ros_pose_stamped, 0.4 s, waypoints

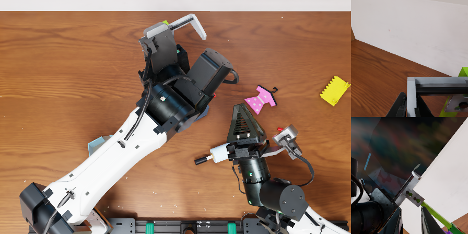R 245 -95 339, 90 25 36, 43 -46 -78, 15. L 377 97 365, 83 49 -27, 50 -86 1, 6. Camera 29 36 909, 33 0 -94, 0 -100 0
right_pose: {position: {x: 0.2447, y: -0.0953, z: 0.3390}, orientation: {x: -0.532, y: 0.197, z: -0.668, w: 0.481}}
right_gripper: {position: 0.0154}
left_pose: {position: {x: 0.3774, y: 0.0967, z: 0.3653}, orientation: {x: -0.767, y: -0.210, z: -0.586, w: 0.156}}
left_gripper: {position: 0.0059}

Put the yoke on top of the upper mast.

right_pose: {position: {x: 0.2448, y: -0.0956, z: 0.3390}, orientation: {x: -0.532, y: 0.198, z: -0.669, w: 0.480}}
right_gripper: {position: 0.0148}
left_pose: {position: {x: 0.3764, y: 0.0967, z: 0.3639}, orientation: {x: -0.769, y: -0.206, z: -0.583, w: 0.160}}
left_gripper: {position: 0.0167}
